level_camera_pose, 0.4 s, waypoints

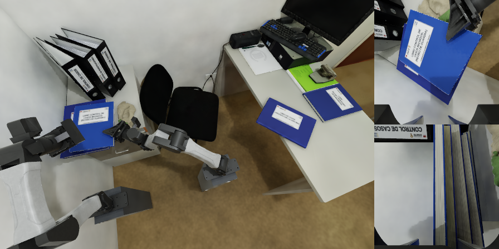R -448 836 331, -91 0 41, 0 100 0, 59. L -533 638 213, -15 85 51, 47 51 -72, 36. Camera 906, 0 91 42, 100 0 0
R388709333409500541500600500059 L367659303485585551547551428036

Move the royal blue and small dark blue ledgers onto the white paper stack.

R388712335410502543501600499001 L367659303486585551548551428036
